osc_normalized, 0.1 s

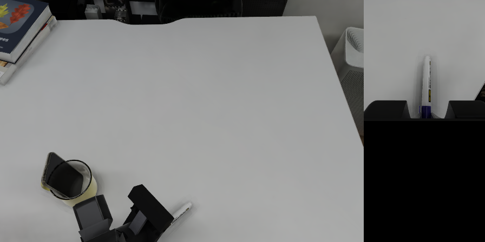R 292 41 31, 46 -53 -71, -72 -69 4, 13. Camera 147 -19 771, 52 -1 -86, 0 -100 1

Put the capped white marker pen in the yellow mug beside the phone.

[0.024, 0.031, 0.036, 0.099, 0.043, -0.027, 1.00]
